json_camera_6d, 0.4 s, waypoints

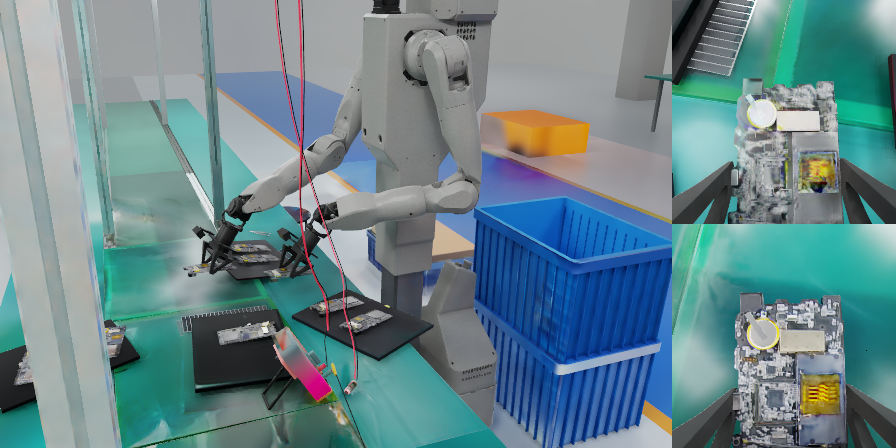R -409 136 1969, -49 87 2, -49 -30 82, 71. L -154 147 1951, -58 81 -5, -50 -30 81, 71. Base. Camera 895, 0 -94 -34
{"right": {"position": [-0.409, 0.136, 1.969], "rotation": [-0.718, -0.393, -0.575, -0.490, -0.302, 0.818], "gripper": 0.071}, "left": {"position": [-0.154, 0.147, 1.951], "rotation": [-0.648, -0.495, -0.579, -0.496, -0.303, 0.814], "gripper": 0.071}, "base": [0.000, 0.000, 0.000]}

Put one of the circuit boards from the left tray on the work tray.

{"right": {"position": [-0.409, 0.136, 1.969], "rotation": [-0.717, -0.394, -0.575, -0.491, -0.301, 0.818], "gripper": 0.064}, "left": {"position": [-0.153, 0.148, 1.951], "rotation": [-0.648, -0.494, -0.579, -0.496, -0.304, 0.814], "gripper": 0.064}, "base": [0.005, -0.020, 0.000]}
